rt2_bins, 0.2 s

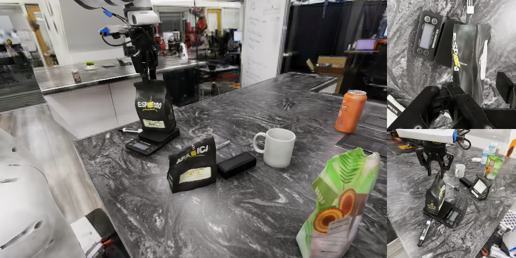R 451 208 239, 2 1 -100, 91 41 2, 47. Camera 34 -383 390, 65 61 -45, 66 -75 -5

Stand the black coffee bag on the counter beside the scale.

0 128 128 116 128 128 128 118
